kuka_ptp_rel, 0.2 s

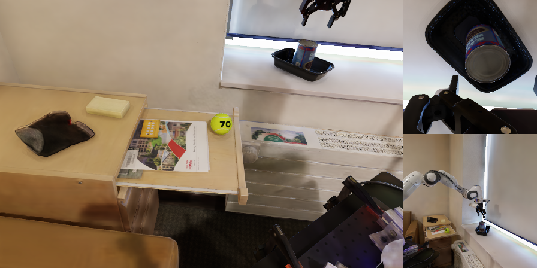R joints -29 42 -10 -80 11 134 -11, 633 -465 180, 18 -11 -98, 54 84 0, 86. Camera 74 410 458, 61 -46 -64, -55 -83 7

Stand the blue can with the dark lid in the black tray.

PTP_REL {A1 -0.08, A2 0.02, A3 0.12, A4 -0.04, A5 -0.02, A6 0.11, A7 -0.02}
GRIP(85.8)
